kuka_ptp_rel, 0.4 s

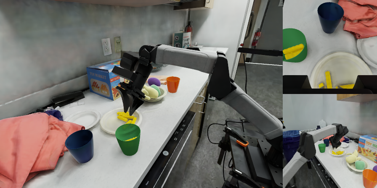R joints -1 143 150 -77 -40 -67, 531 70 60, 28 64 -71, 95 -31 9, 27. Camera 288 473 374, 37 -81 -45, -92 -39 -5

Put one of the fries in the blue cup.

GRIP(26.5)
